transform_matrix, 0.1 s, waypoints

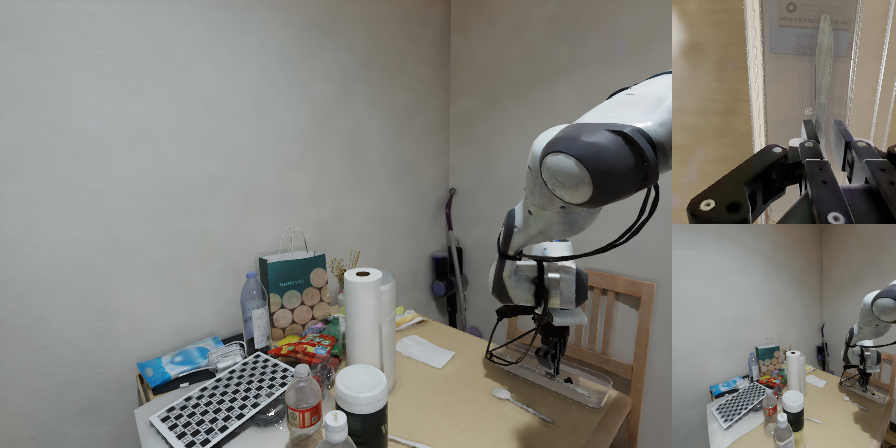R 472 -395 28, -2 -9 -100, 0 -100 9, 18. Camera 175 471 539, 80 -58 -15, -59 -80 -4
matrix: 1.000 0.002 -0.021 0.472 0.000 -0.996 -0.087 -0.395 -0.022 0.087 -0.996 0.028; gripper: 0.018

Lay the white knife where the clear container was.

matrix: 1.000 0.012 -0.002 0.475 0.012 -0.996 -0.083 -0.396 -0.003 0.083 -0.997 0.019
